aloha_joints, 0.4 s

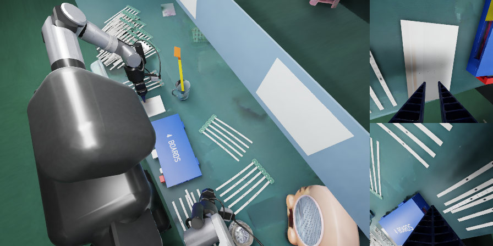R joints -53 -85 91 -137 -27 36 51, 240 -187 92, 31 29 -91, -67 -61 -42, 0. L joints -17 99 -56 -101 113 41 98, 195 415 74, -1 -27 -96, -4 -96 27, 24. Camera 142 -192 969, 19 37 -91, 89 -46 0
[-0.295, 1.728, -0.980, -1.770, 1.979, 0.717, 1.710, 0.23, -0.925, -1.491, 1.587, -2.398, -0.468, 0.630, 0.883, 0.00]

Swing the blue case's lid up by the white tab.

[-0.282, 1.738, -0.985, -1.893, 1.986, 0.674, 1.661, 0.24, -0.925, -1.491, 1.587, -2.398, -0.468, 0.630, 0.883, 0.00]
